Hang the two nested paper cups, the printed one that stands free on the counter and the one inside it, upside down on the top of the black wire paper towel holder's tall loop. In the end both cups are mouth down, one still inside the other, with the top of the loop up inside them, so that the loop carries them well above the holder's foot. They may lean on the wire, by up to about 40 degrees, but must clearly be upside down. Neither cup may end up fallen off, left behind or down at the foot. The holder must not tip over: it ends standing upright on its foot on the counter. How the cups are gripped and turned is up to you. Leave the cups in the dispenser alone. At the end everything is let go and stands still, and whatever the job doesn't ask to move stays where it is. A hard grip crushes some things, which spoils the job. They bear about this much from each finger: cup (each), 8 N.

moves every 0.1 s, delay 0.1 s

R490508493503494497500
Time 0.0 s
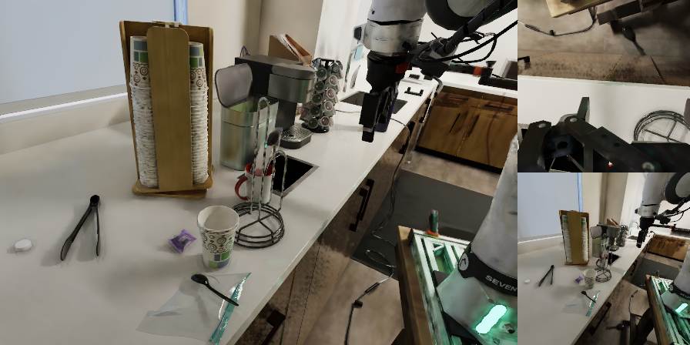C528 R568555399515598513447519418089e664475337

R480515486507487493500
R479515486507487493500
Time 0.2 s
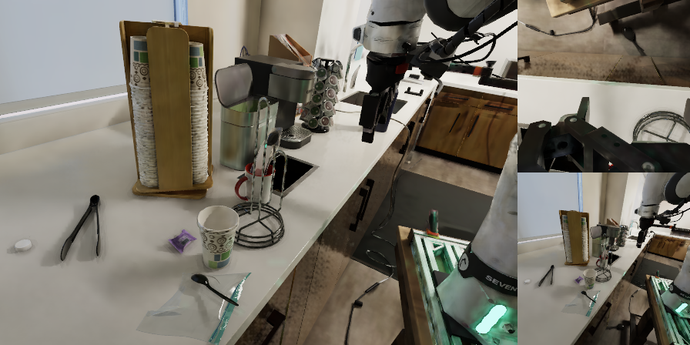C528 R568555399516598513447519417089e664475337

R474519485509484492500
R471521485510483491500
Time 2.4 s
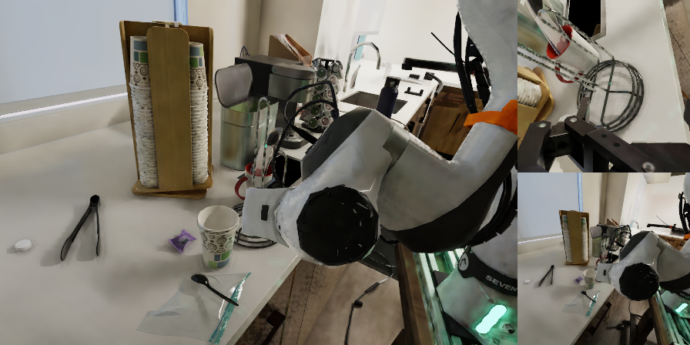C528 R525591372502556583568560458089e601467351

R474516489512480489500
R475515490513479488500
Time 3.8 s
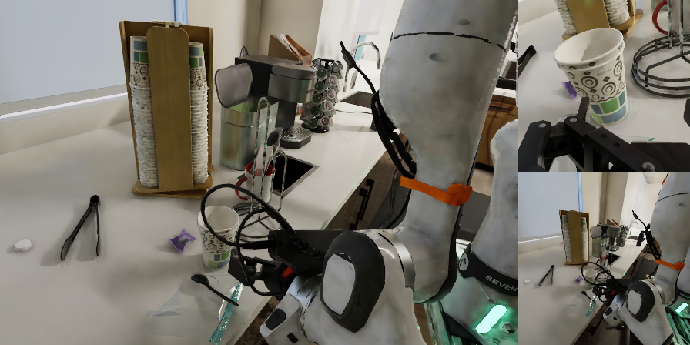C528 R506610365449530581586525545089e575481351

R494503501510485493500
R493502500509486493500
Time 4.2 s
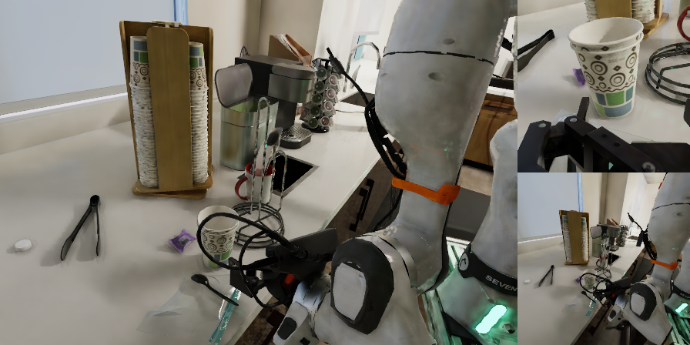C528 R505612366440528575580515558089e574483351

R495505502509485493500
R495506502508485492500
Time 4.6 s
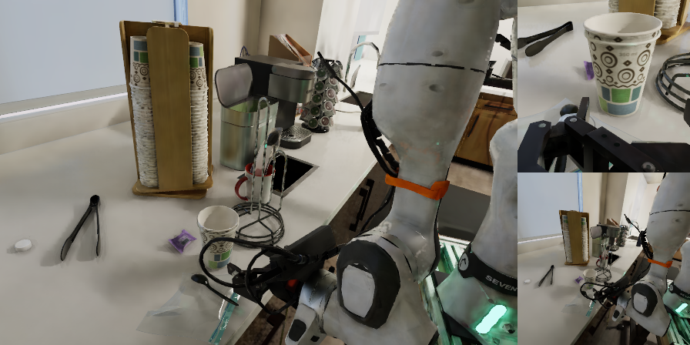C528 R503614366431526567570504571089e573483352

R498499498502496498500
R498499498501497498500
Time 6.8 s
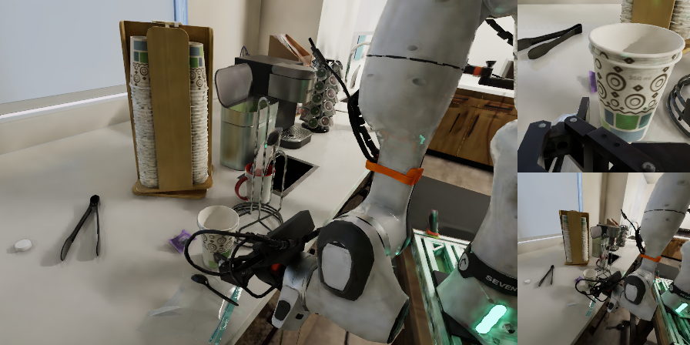C528 R495613373427525564566500575089e573483355

R478520518
R482519513
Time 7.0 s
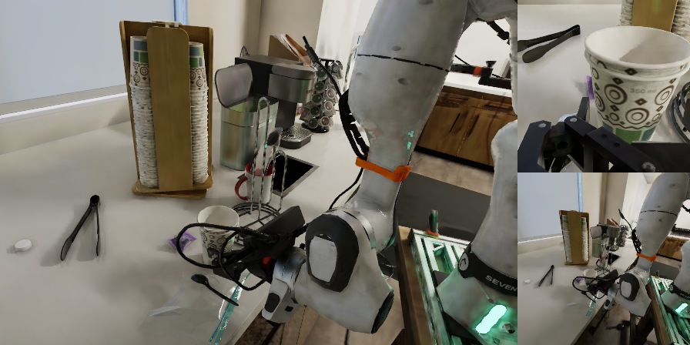C528 R490614378427525564566500575089e571484357

R485517511
R488515508
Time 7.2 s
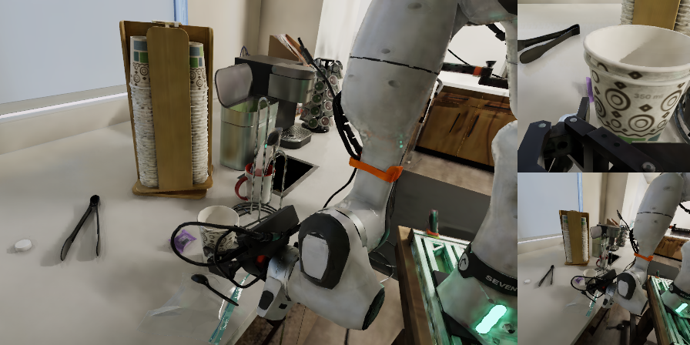C528 R488615379427525564566500575089e570485357

R491514506
R493512504499501500491
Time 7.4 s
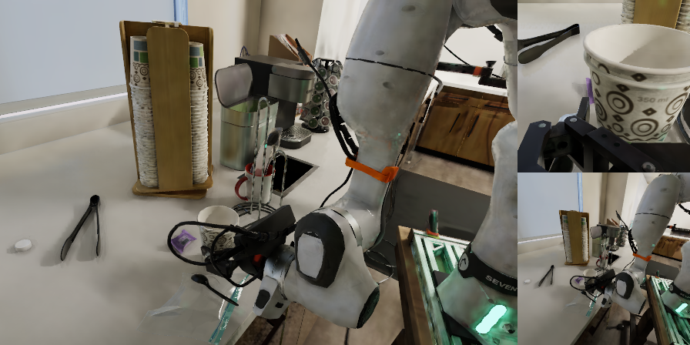C528 R487616380427525564566500575089e570486358

R495512504499501500491
R495512504499501500493
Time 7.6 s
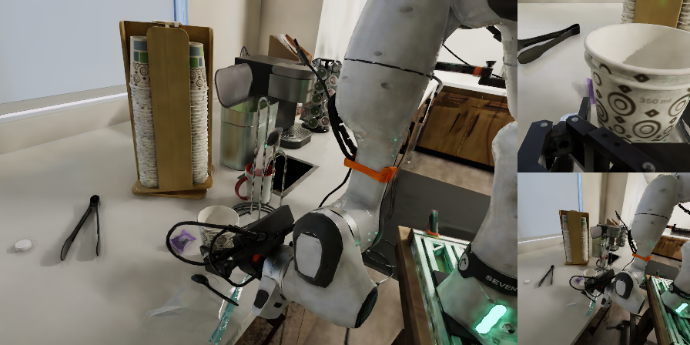C528 R487616380427525564566500575083e569486358

R496511504
R496511503
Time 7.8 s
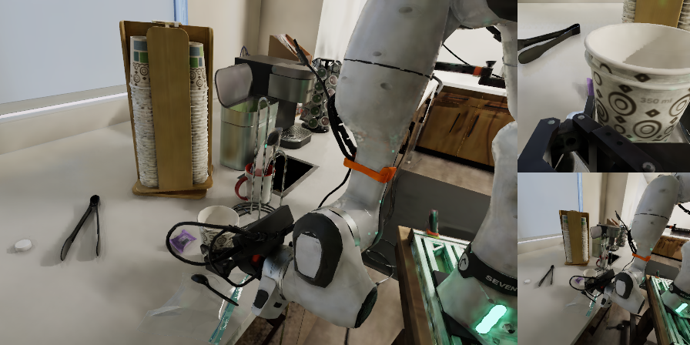C528 R487616380427525564566500575080e569486358

R497510503
R497507501
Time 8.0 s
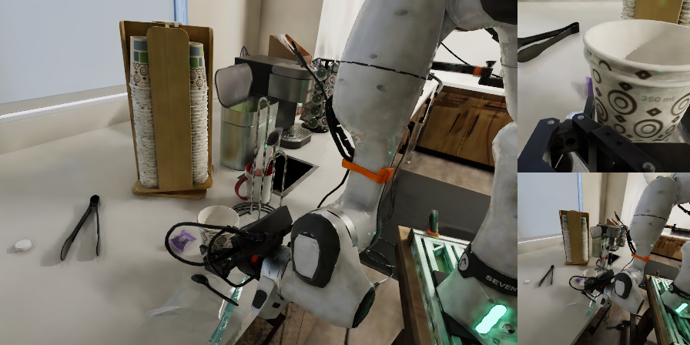C528 R486617381428526564566500575080e569487359

R498504500
hold
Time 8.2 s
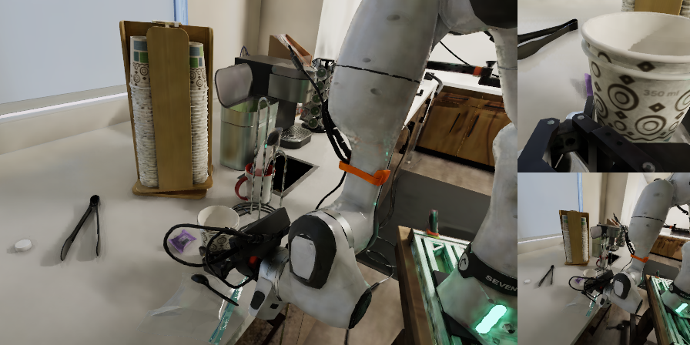C528 R486619382428526564567500575080e567489359

R500498498
R501473499
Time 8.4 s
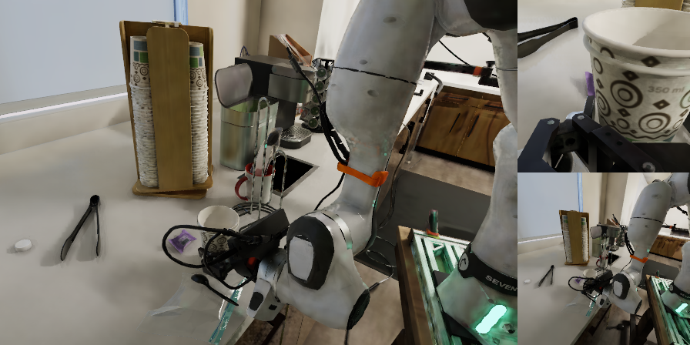C528 R485620381428527564567500575080e567489360

R502449500
R503435501496505504500
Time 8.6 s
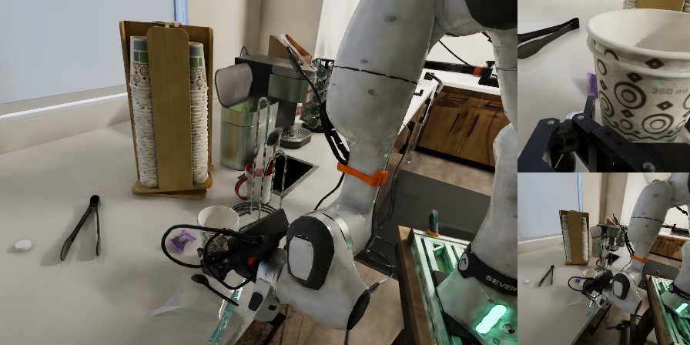C528 R484618381428526564566501575080e568488360

R508431502492510507500
R513433502489513510500
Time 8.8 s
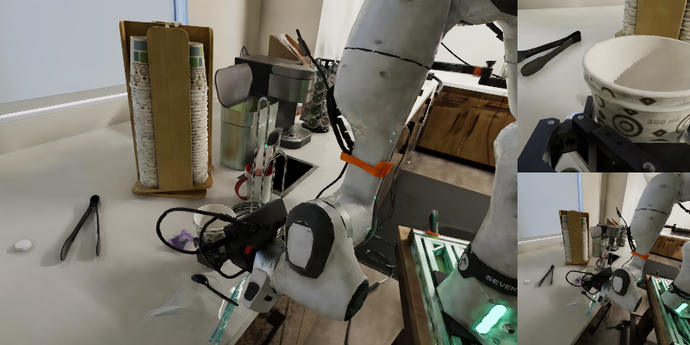C528 R483613381428525565567503574080e571485360

R515438502488514512500
R517444503486515514500
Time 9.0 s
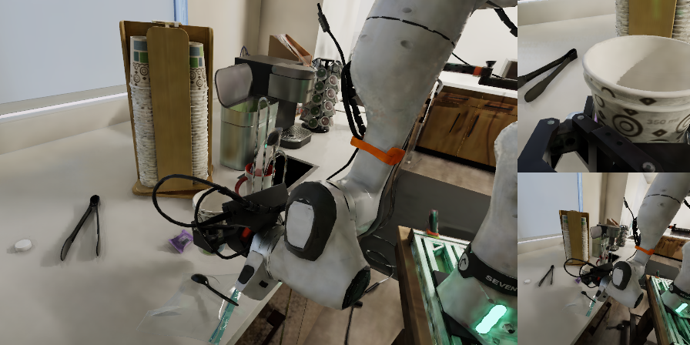C528 R482601381432525569572511568080e578479358

R518447504486515515500
R518449505486515516500
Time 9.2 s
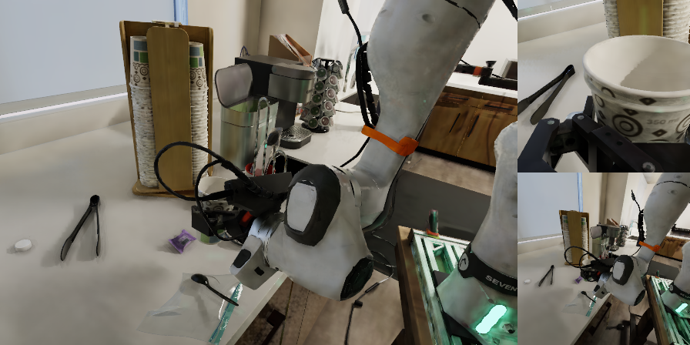C528 R483593382435524572576520562080e584475357

R518450505487515517500
R518451504487515518500
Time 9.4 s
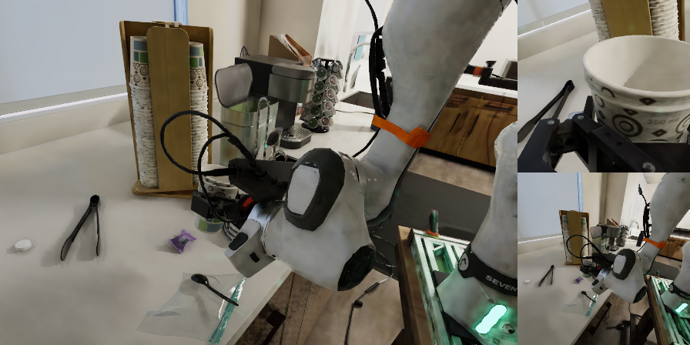C528 R484586382439523576578530554080e589472356

R518451504488515518500
R518451504489516519500
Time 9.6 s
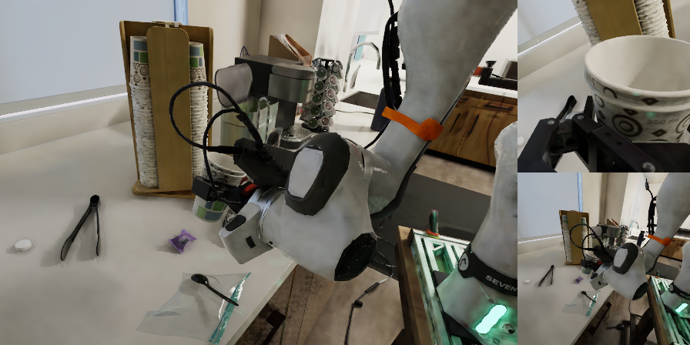C528 R485581383442523578579538548080e592471355

R517450504490516519500
R515450504491516520500
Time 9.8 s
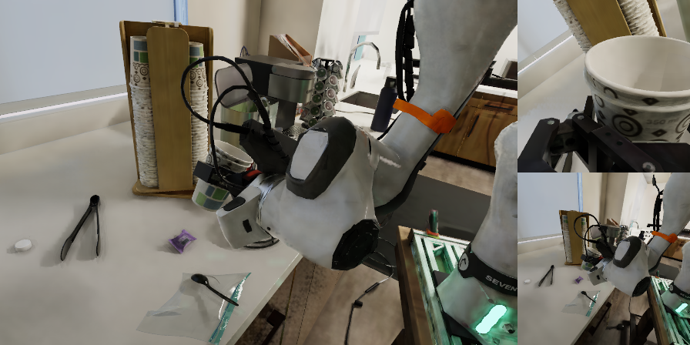C528 R487573384447522582578549538080e597468353

R514450503492516521500
R514450502493516521500
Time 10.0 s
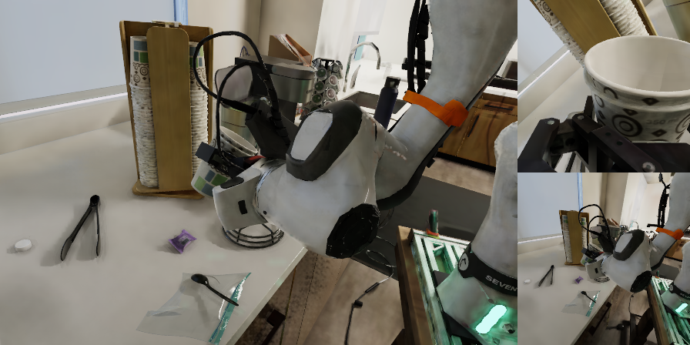C528 R488566385451521585576558530080e601467353

R514451501493517521500
R512465499495512515500
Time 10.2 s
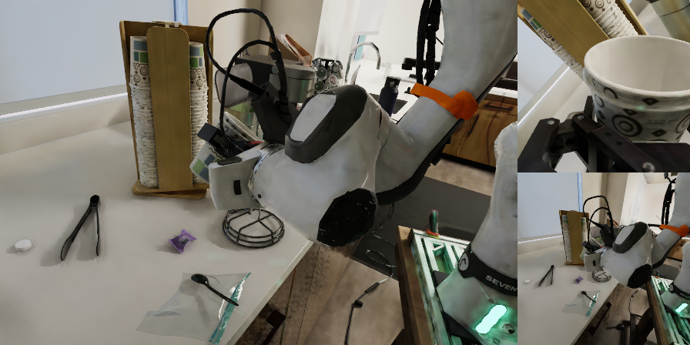C528 R488559386455519588572566522080e604466352

R510479497497507509500
R509490497498504505500
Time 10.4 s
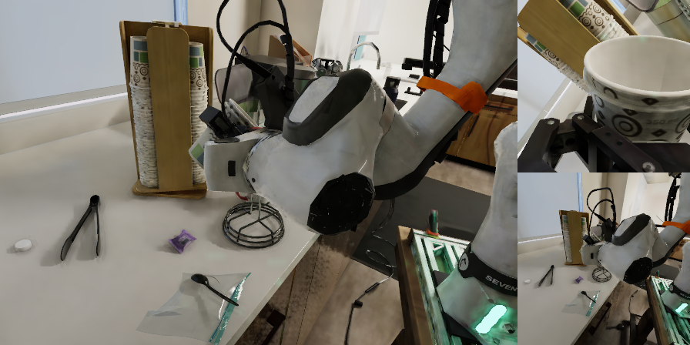C528 R489555386459518589568571518080e605466351

R509495498499503503500
R509496498499503503500
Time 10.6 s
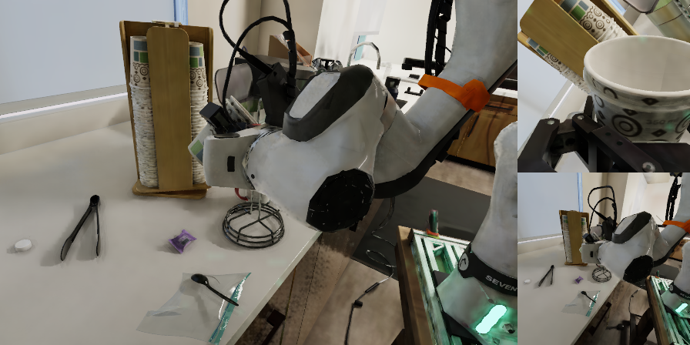C528 R489553386459517590567573516080e606466351

R509496497499503502500
R507496497
